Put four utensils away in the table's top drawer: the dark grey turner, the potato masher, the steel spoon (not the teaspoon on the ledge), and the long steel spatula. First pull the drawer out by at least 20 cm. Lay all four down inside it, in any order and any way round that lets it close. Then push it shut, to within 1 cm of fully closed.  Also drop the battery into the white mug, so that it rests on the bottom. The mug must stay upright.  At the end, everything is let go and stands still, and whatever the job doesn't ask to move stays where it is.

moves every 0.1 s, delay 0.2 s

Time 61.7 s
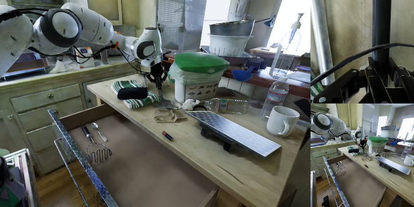C528 R508596491513597522599485504026e420514388

R482426489500498495490
R486447487499499497490
R491467486
R496483486
R500490488497501498490
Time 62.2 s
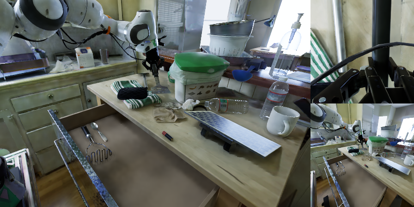C528 R502575492516595526598482506026e413502384

R501491490497501498490
R500489493
R499489496
R499491497
R499496499
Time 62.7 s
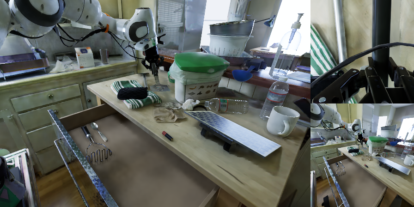C528 R502574489517596524598481506026e412500383

hold
R501502501
R501503501
R501502502
R501501502
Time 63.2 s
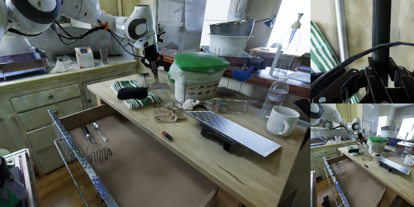C528 R501571488517596523598481506026e411498382

R501501502
R501501502
R501501502
R502501502
R502501502
R497500488501497500490
R492499474502495501490
R491498473502495501490
R486494464504493502490
R480491458505491503490
R476491452505490504490
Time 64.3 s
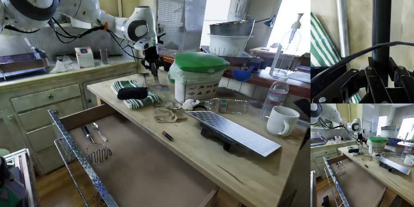C528 R501573483516596523598482507026e410495380

R476492460505491504490
R474492460506491504490
R473492460507491504490
R472493456508490504490
R475493464507492504490
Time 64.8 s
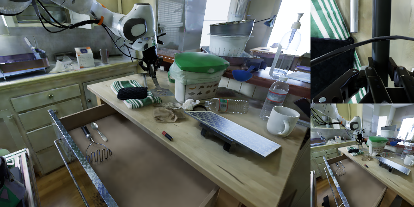C528 R498572469511596525598485515026e407484370

R475493462508492504490
R476493460508491504490
R477494455508490504490
R481494462508492503490
R482493461507492502490
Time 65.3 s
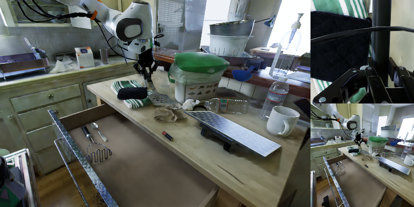C528 R491572455504596528597489524026e404475358

R481493460507492501490
R480494456506491501490
R484494463506493501490
R485495460505493500490
R485496458504492499490
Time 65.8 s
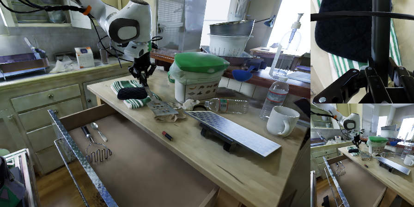C528 R486572440498595530594492532026e402470346

R484497453502491498490
R487497460502493497490
R487497459502492497490
R487497458502492497490
R487499453502491496490
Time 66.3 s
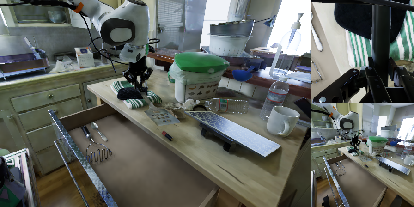C528 R481573426494595529592494540026e400467335

R489498460502493497490
R488498459503492497490
R488498458503492497490
R488500454502491496490
R490499461502492497490
